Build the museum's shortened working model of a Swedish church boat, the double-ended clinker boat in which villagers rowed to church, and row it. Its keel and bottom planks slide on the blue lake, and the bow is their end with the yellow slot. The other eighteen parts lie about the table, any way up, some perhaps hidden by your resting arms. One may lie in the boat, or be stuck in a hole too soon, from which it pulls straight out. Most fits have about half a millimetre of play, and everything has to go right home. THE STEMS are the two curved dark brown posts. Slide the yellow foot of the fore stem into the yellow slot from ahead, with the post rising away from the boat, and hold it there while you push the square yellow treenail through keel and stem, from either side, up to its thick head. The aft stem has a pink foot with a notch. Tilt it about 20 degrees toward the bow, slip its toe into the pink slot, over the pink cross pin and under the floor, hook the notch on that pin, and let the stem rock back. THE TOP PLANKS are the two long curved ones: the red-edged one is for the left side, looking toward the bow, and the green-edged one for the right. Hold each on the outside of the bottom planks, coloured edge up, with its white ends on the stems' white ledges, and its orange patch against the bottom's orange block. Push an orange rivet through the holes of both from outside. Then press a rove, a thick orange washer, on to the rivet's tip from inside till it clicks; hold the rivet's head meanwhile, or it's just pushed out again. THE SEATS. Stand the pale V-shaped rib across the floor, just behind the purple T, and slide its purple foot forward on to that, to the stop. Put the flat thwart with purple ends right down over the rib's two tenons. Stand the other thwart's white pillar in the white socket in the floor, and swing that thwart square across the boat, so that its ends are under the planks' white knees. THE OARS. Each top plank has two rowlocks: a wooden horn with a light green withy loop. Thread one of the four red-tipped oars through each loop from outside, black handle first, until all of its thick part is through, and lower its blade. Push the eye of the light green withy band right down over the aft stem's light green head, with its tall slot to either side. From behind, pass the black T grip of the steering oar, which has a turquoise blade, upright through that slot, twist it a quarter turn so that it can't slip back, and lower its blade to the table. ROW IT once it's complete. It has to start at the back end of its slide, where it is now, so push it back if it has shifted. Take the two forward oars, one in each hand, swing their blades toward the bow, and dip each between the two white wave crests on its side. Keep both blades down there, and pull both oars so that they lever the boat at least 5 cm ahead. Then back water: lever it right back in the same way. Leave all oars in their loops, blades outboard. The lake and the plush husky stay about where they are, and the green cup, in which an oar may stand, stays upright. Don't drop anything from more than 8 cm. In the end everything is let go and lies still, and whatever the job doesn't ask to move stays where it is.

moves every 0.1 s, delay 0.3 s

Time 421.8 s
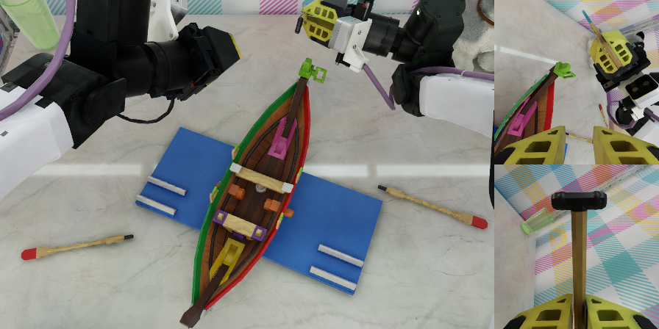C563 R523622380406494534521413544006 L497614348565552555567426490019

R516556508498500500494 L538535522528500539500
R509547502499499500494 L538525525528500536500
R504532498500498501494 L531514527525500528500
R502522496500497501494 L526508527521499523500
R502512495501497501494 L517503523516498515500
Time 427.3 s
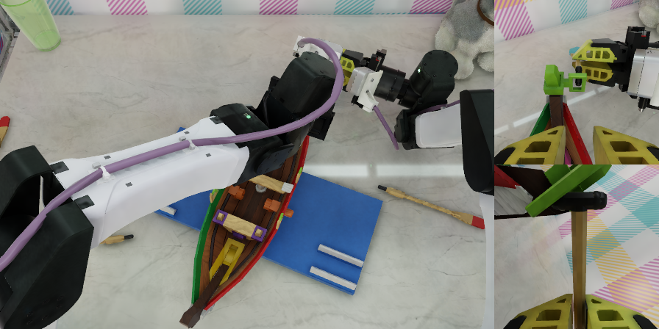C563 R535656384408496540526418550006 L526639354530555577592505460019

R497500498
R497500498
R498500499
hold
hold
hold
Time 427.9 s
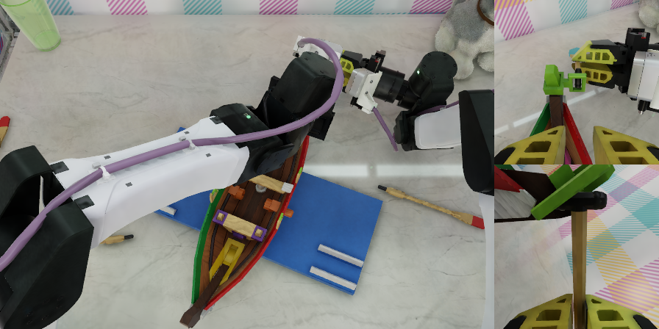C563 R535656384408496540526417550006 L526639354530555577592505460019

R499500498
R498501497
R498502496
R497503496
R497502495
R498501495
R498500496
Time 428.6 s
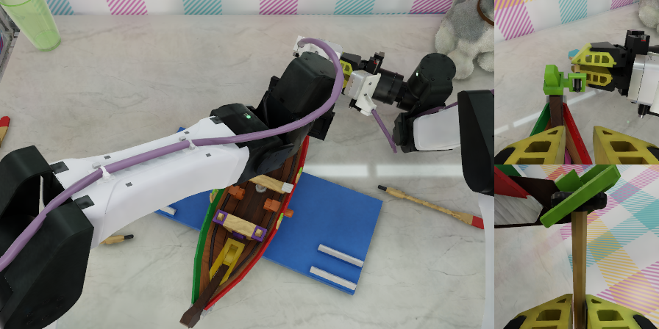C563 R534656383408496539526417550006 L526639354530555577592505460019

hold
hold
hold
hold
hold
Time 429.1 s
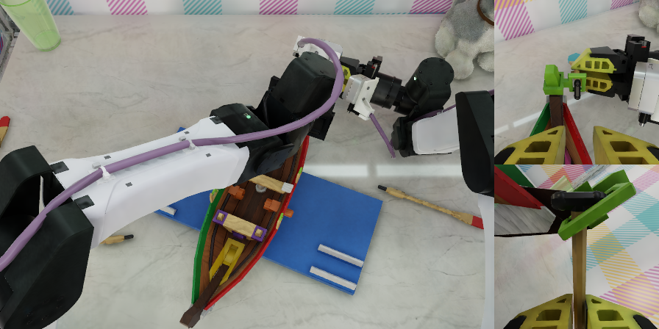C563 R533657381408496539525418550006 L526639354530555577592505460019

R500499499501500499494
R500497498
R499496497
R499496497
R498498496
R498500496
R499501497
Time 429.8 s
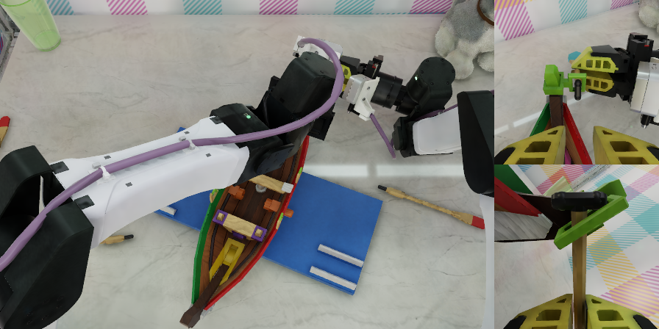C563 R533655380408495540525417549006 L526639354530555577592505460019

hold
hold
hold
hold
L502506509
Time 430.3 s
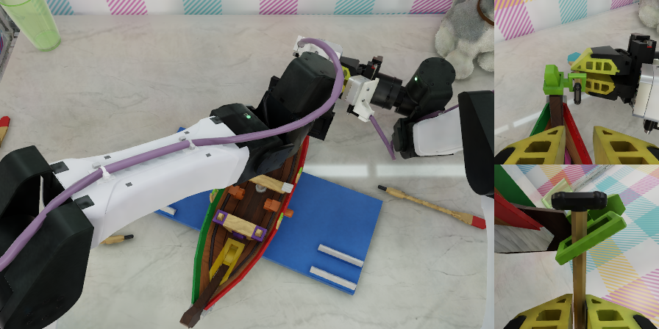C563 R532654379408496539525417549006 L526639354530555577592505460019

L505510516500500501500
L506511517
L505509517
L504504516
L505500516502500500500
L505500513
L503501510
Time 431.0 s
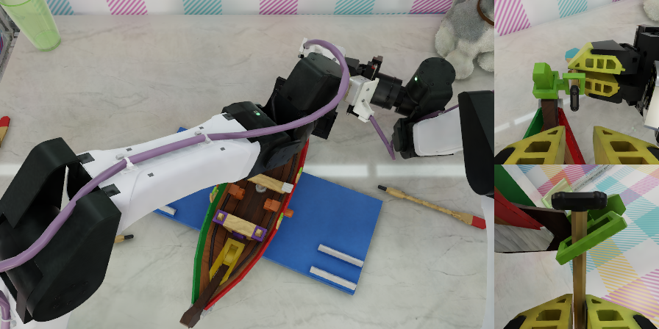C563 R532654379408496539525416549006 L528644358529557577592506460019

L502501509
L502501510
L502501511
L502502511
L501501508
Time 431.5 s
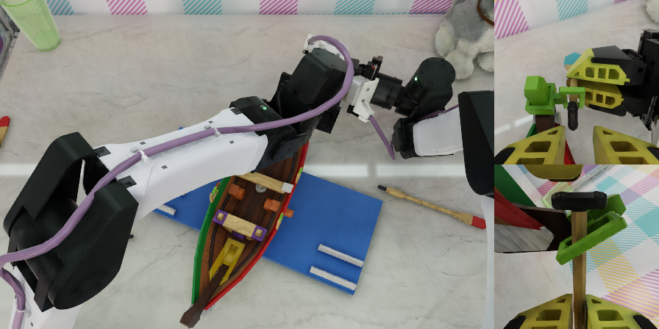C563 R532654379408496539525416549006 L530646361529557577592506461019

L500499506
L500497505
L501496504
L501496504
L500496504
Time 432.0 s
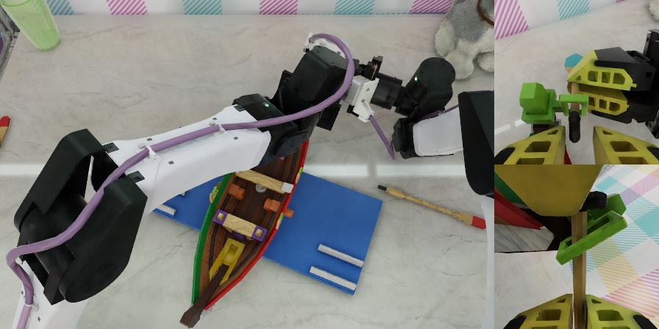C563 R532655379408496539525417549006 L530648363529557577592507461019

L500497504
L500499503
L501499502
hold
hold
L501498500
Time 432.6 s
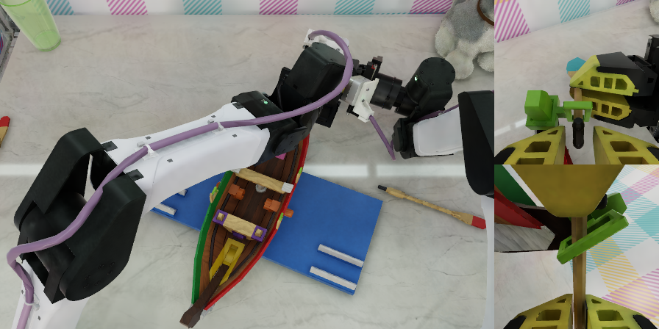C563 R532655379408496539525417549006 L530647364529556577592507461019

L501498500
L501498500
L501498500
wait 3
L501499500500500500482
L501499499500500500482
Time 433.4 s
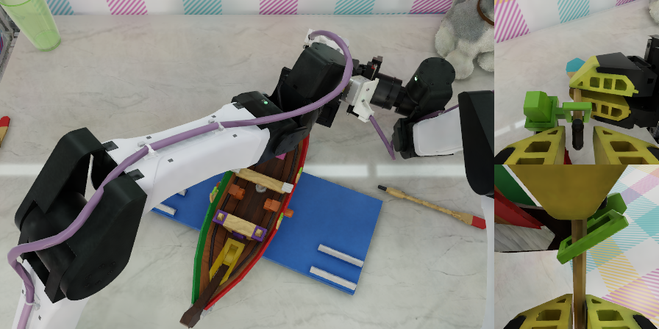C563 R532655379408496539525417549006 L530647365529556577592507460019

L501499499500500500494
L500499500500500500494
L500500500500500500494
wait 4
R500500500500501500515
R500500500500501500515
R500500500500501500512
hold
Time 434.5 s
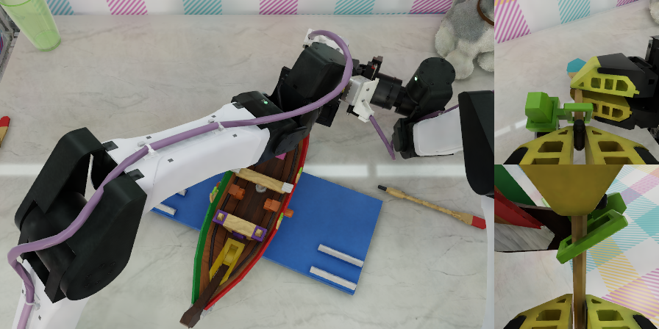C563 R532655379408496539525417549007 L530647365529556578592507461007

hold
hold
R507499497501499500500
R514499493
R513499493
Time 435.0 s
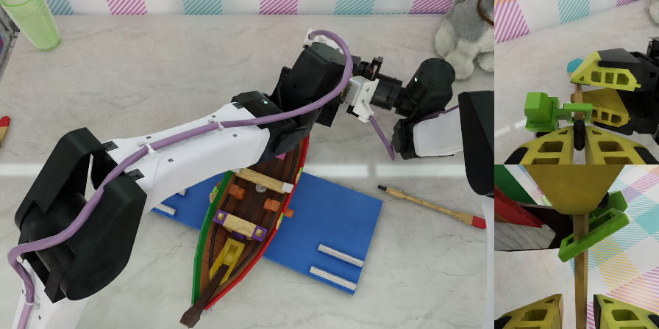C563 R533655379409496540525417550020 L530647365529556578592507461007

R515498492
R515496492503497500500
R514496490502497500500
R511496491502496500500
R510496492502496500500
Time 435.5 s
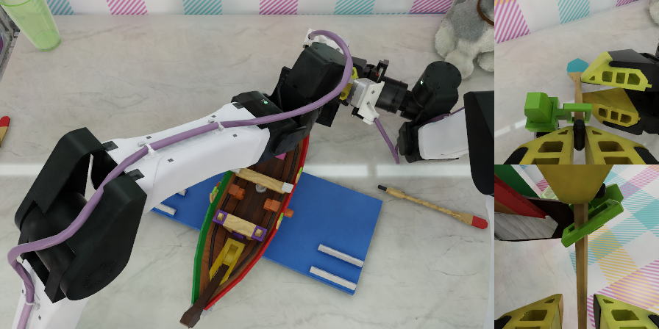C563 R536656378409497542526418550020 L530647365529556578592507461007

R509497492502496500500
R510499492501497500500
R510499492
R508498493
R505497494501497500500
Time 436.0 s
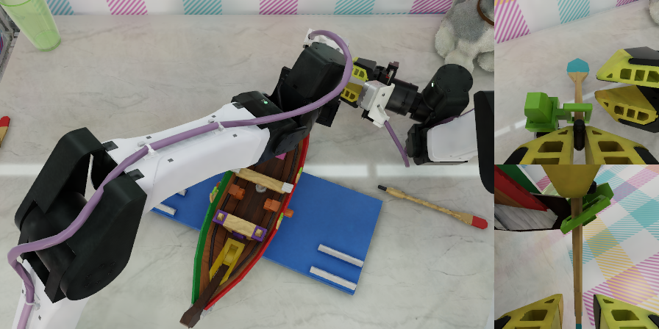C563 R539655377409497542526417549020 L530647365529556578592507461007

R503497494501497500500
R502497495501496500500
R502498495501496500500
R502499495501497500500
R502498497
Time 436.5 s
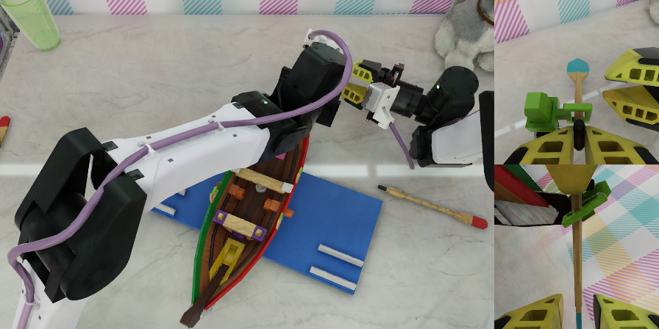C563 R542656376410497543526417549020 L530647365529556578592507461007

R501499498
hold
hold
hold
hold
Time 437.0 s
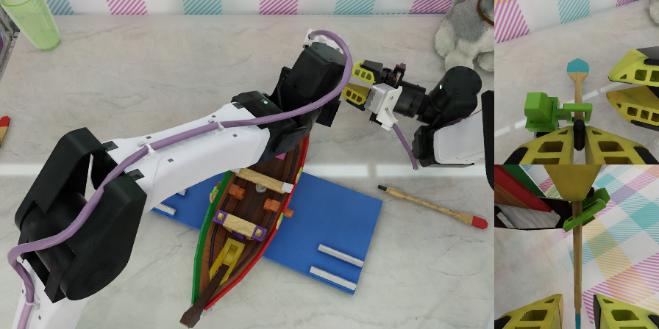C563 R542655375409497541525417549020 L530647365529556578592507461007

hold
L500500500502505506495
L500500500504511512495
L499499500506514518495
L499499500508515521495
L498499500509515522495
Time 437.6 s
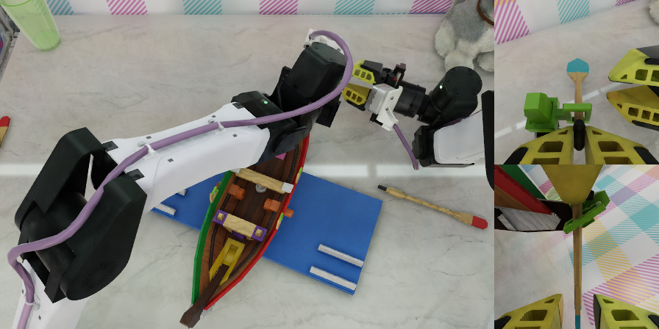C563 R542655375409496540525417549020 L530647365529556578591509459007

L497498501509515522495
L497498500509515522495
L497498500509515522495
L497498500509515522495
L497498500509515521495
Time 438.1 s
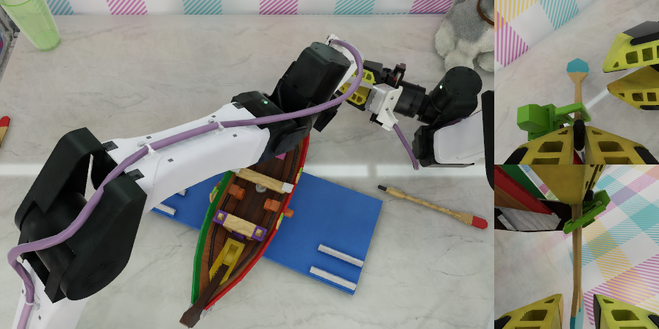C563 R542655375409496540525417549020 L530647365530556578577534446007

L497497500509515521495
L496497500508515521495
L496498500508515522495
L497498499508515522495
L497498499508515522495
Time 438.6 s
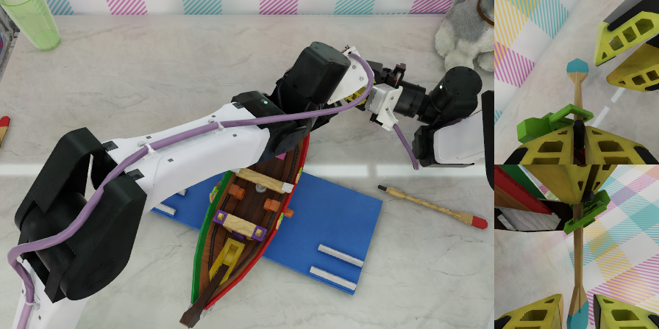C563 R542655375409496540525417549020 L530647365530555578554558439007

L497498499508515522495
L497498499508515522495
L497498499508515521495
L497498500508515521495
L497498500508515521495
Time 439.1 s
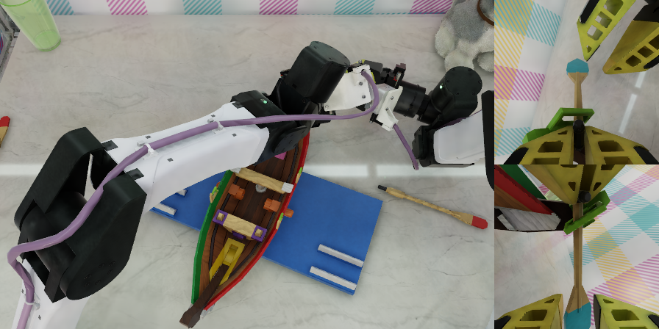C563 R542655375409496540525417549020 L530647365530555578525575439007

L498498500509515522495
L498498500509515522495
L495504496505515522495
L493511493501514522495
L489514488488509520495
